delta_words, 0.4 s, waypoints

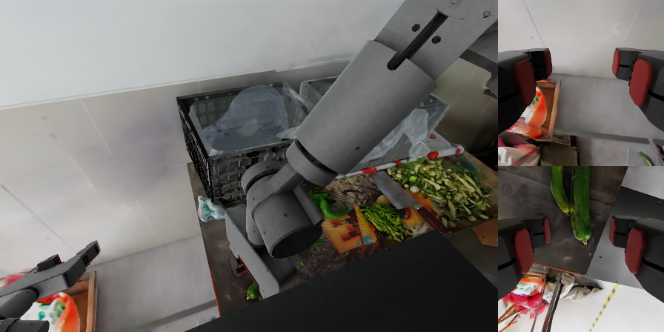R 15 694 215, -1 100 0, 57 0 -82, 106. L -626 839 379, -29 68 68, 93 2 38, 106. Base. Head -20 46. Camera 710, 0 71 70, 100 0 0

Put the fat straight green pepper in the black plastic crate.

R right 2 near 3 ccw 1 L right 0 tipaway 0
